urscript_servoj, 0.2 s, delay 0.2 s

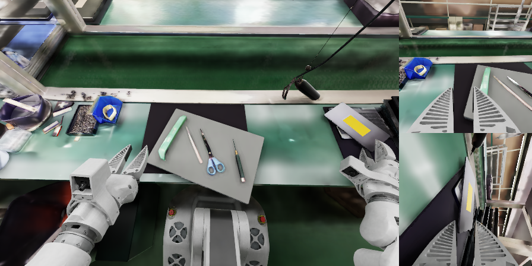R joints -82 -35 -21 -100 -56 -56 19, 392 -495 37, 78 -52 -34, 28 -19 94, 39. L joints 95 18 -13 -143 -45 74 24, 305 283 108, 85 0 -53, 0 -100 0, 42. Base. Camera 144 77 554, 46 4 -89, 7 -100 -1
servoj([-1.4234, -0.6098, -0.3594, -1.7518, -0.9717, -0.9808, 0.3328]) # right
rq_move(173) # right
servoj([1.6645, 0.3109, -0.2307, -2.5035, -0.7780, 1.2865, 0.4247]) # left
rq_move(167) # left
set_base([0.000, 0.000, 0.0000])

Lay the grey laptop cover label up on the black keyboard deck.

servoj([-1.4802, -0.6152, -0.3657, -1.8397, -1.0024, -1.0390, 0.3510]) # right
rq_move(170) # right
set_base([0.000, 0.000, -0.0002])
